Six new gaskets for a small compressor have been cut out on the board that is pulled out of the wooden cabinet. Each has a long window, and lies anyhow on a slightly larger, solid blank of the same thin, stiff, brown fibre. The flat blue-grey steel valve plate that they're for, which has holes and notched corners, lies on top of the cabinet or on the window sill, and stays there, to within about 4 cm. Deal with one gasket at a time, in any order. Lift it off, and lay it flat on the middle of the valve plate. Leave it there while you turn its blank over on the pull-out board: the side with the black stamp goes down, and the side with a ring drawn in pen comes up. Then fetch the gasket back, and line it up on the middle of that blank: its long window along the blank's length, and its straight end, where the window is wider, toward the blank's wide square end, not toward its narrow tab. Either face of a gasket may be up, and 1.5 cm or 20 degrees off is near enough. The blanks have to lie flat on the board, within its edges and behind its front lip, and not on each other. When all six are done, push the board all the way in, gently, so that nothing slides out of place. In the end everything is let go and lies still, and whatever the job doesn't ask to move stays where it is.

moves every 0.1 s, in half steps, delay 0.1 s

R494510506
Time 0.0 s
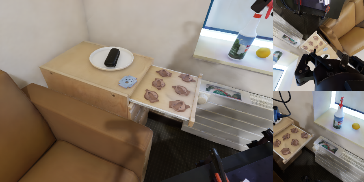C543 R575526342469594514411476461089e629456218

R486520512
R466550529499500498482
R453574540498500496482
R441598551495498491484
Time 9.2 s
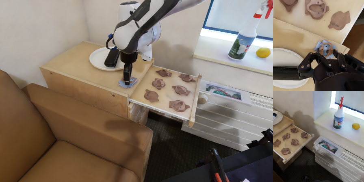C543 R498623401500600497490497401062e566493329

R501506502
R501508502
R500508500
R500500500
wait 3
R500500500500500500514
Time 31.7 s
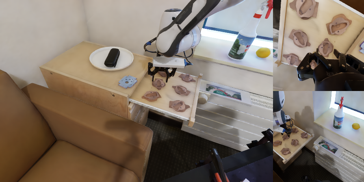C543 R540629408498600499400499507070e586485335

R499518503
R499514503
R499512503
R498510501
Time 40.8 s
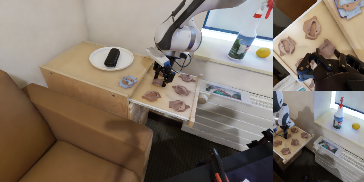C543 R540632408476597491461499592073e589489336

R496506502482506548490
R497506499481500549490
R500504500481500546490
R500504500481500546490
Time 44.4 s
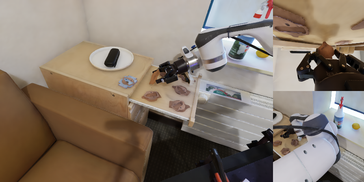C543 R531622408411544486514498401073e646526336

R524520503501498486490
R524524503505498475490
R526528502504500469490
R529534503504502461490
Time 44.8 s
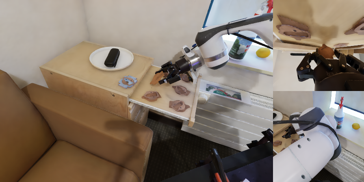C543 R535624408416553486515498401073e643519338

R524534503506500460490
R519530501506500460490
R517530502504500464490
R512524501502500474490
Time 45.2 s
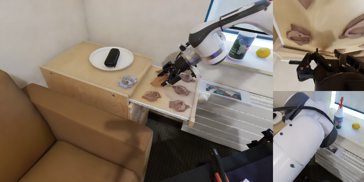C543 R540629409433573489514497401073e634507340

R508518503502500483490
R505508502503500492514
R504504500501502497513
R504502500499502498513
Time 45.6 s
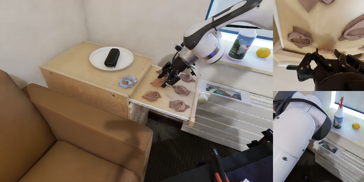C543 R541631409441580489514497401076e628503341

R502500499500500500505
hold
hold
hold
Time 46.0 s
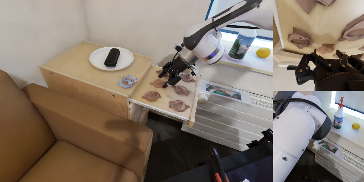C543 R541631409441580490513497401085e628502341

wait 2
R500486500
R499472498
R486450496494508492487
R473440492490516485487
R444450489485530472489
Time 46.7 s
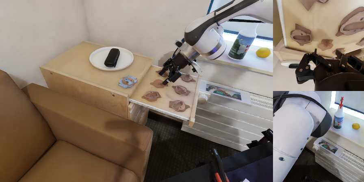C543 R539622409444582490508493401073e622494339

R429468485481542465500
R423490487484546461500
R424494488484548461500
R427500491487552462500
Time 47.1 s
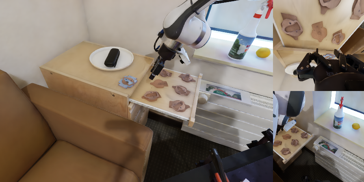C543 R523617405465593493471482406072e597483335

R425500490490552460500
R425502490496550462500
R428502493498550462500
R437508497500540470500
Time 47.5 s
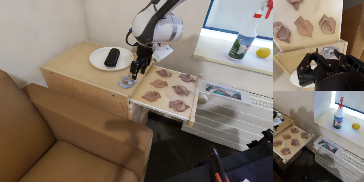C543 R506616401489599496433489426072e572483327

R444512498501530477500
R462516500501518488500
R479518502502506495500
R496514505
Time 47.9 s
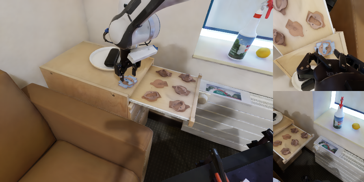C543 R497619400499600497423497436072e561489323

R499506503
hold
hold
hold
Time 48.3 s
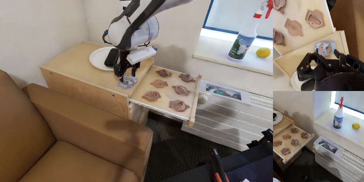C543 R497620400499600498423498436072e561491323

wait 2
R501508502
R501514502
R501516502500498500500
R499514503
R499510503
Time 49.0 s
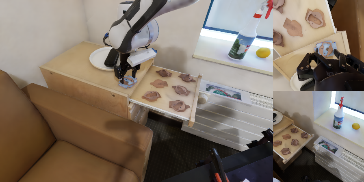C543 R497622401499600498423498436072e560492324

R498510501
R498508501
R498504501
R498502501500500500473
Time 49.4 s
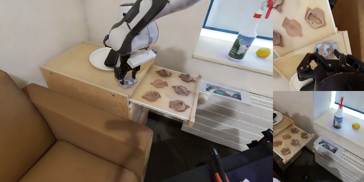C543 R498624401499600498423498436072e560493324

R498502501500500500473
R499502503500500500475
R504506503500500500483
R504506503500500500483
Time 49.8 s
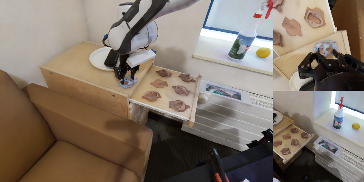C543 R497623400499600498423498436061e560493324

R504506503500500500484
R504506503
R504506503
R504506503
R504506503
R504506503
R504506503
R504506503
R504506503
R504506503
R505508504500500500486
R507510505500500500489
R510512506500500500491
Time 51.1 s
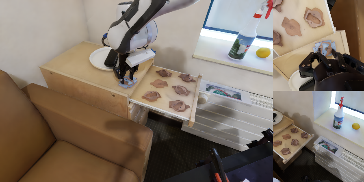C543 R496623400499600498423498436053e560493324

R510512506500500500492
R510512506500500500493
R510500506500500500520
R510486506500500500520
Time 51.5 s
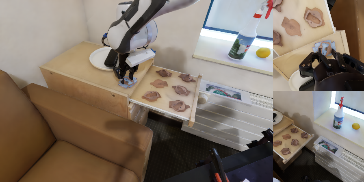C543 R496622400499600498423498436052e560492323

R509474504500500500520
R501466497498498501510
R499478494
R501496497
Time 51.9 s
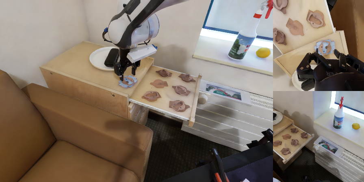C543 R497617401499600498424498436072e561490323

R502504499
hold
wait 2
R496512502
R496524502500502500500
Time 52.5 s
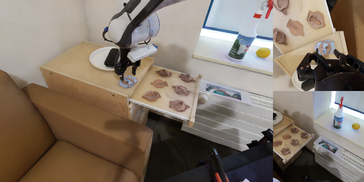C543 R497618401499600497424498435072e561490323

R497528504
R496524502
R496514502
R498514501
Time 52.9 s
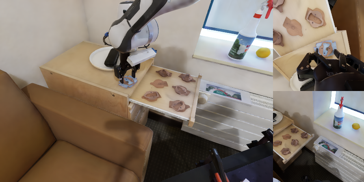C543 R497622401499600497423498436072e561493324

R498510501
R499504503
R499502503500502500473
R500502500500502500473
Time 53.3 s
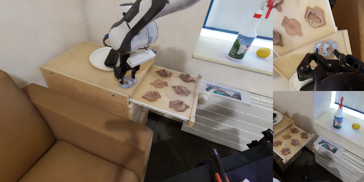C543 R497624401499600497423497436069e560494324

R503502501502500499476
R504506500502500499483
R504506500502500499483
R504506500500500500483
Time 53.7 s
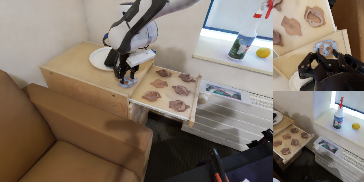C543 R496623401499600498423497436062e560493324

R504506500
R504506500
R504506500
R504506500
R509494500
R513482502
R542474507499484498490
R565470511500468500490
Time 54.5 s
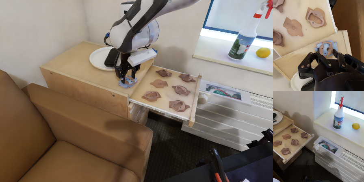C543 R500621402499600498426498432062e563491325

R598484514498448501490
R611494518499432503490
R617504520499428503490
R616508518499426503490
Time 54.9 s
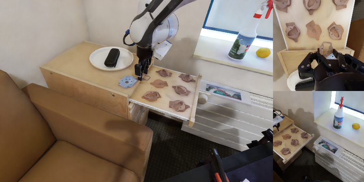C543 R523619407500600497465497406062e574484328

R594520511498438501490
R573532509500450500490
R535540506501468502490
R517544502501486502490
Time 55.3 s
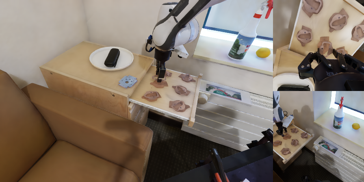C543 R539624409501600497500497400062e584483332

R505532502
R499522503
R497512504
R499512503
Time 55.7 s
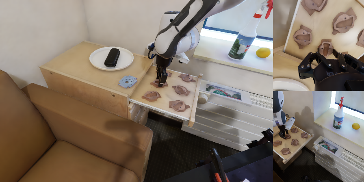C543 R540631409500600497505497400062e585487335

R501506502500500500514
R501500502500500500509
R501498502500500500509
hold
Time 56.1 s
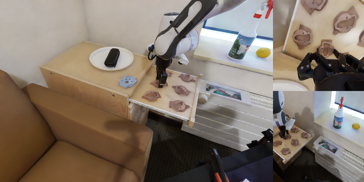C543 R540632409500600497505497400072e584488335

hold
hold
hold
R501488502
R501476502499502498500
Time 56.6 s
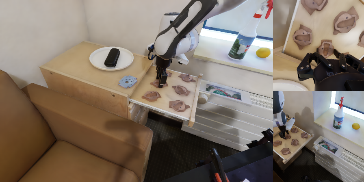C543 R540632409500600497505497400070e584488335

R506466511499522498500
R507466517500540500500
R514480531502556499500
R517490536501570497500
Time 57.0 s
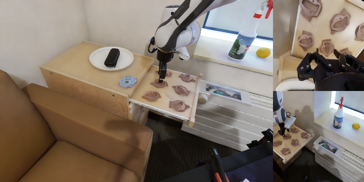C543 R542625413500600497477497403070e584486334

R517500541499574498500
R515502542500574500500
R519504544502574499500
R518504543501574497500
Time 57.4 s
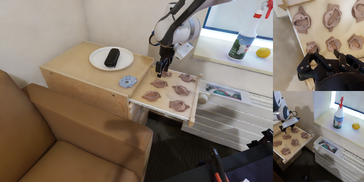C543 R546625422499600498428497431070e582489335

R513506541499574498500
R515508542500572500500
R517508541502560499500
R516508535501548497500
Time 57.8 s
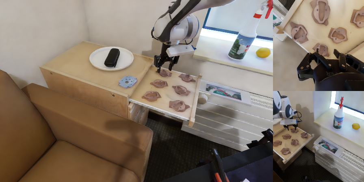C543 R549626429498600498404498471070e580494336

R506512524499528498500
R505514518500512500500
R504510512
R503502505
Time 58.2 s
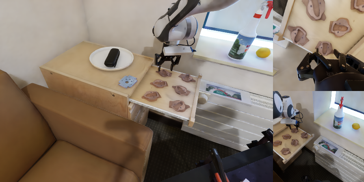C543 R551628434499600499401498489070e579499337

hold
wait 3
R499508498
R498516501
R498522501
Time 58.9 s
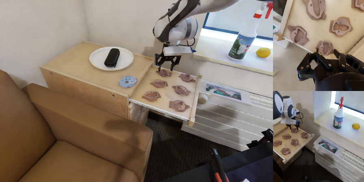C543 R551629434498600499401498490070e579500338

R497520504
R497514504
R497510504
R498508501
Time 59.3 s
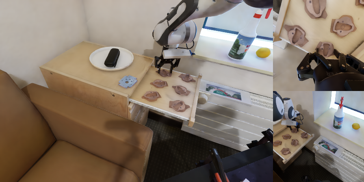C543 R551633434499600499401498490070e579503338

R498506501
R499502503500500500474
R499504503500500500474
R498504501500500500477
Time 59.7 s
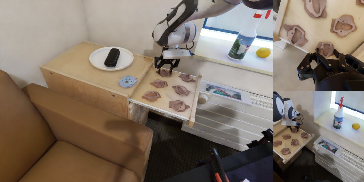C543 R551633434499600499401498490062e579503338

R500508500500500500483
R500506500500500500483
R500506500500500500483
R500506500
R500506500
R500506500
R500506500
R500494500
R500480500
R483452489500492500490
R468430478500482500490
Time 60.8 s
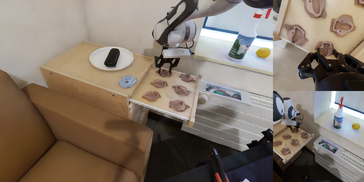C543 R550629434498600499401498487062e578500337

R437434458500458500490
R423452448500438500490
R408468438500428500490
R404470438500424500490
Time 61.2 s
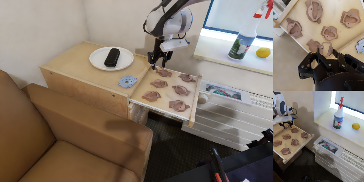C543 R534618424499600498415498447062e575490332

R397474434500422500490
R398478436500422500490
R405484440498426501490
R411488443498432501490
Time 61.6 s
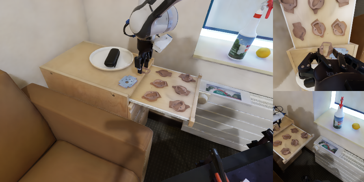C543 R511614410500600497459497409062e571487328

R428504454500448500490
R437520463500460500490
R462534479500476500490
R478534493500490500490
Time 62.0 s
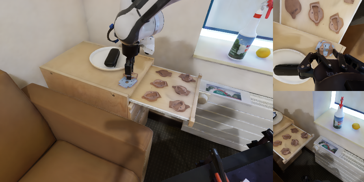C543 R498617401500600496489496401062e567489327

R495526503
R495518503
R497512504
R499512503
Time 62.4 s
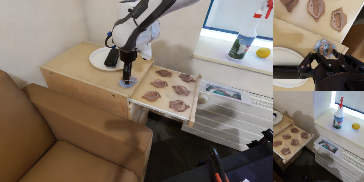C543 R497622400501600496490496401062e566493328

R497504504502500499514
R498498505502500499509
R500494504502500499509
hold
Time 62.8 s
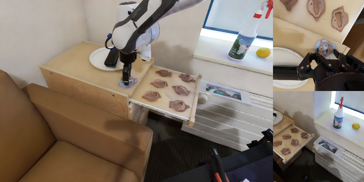C543 R497623401501600497490497401072e565494328

hold
hold
hold
hold
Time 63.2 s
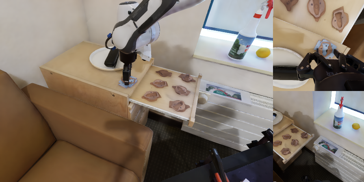C543 R497623401501600497490497401070e566493328

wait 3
R505490504
R511480508
R543472525500504500515
R572474541498508501515
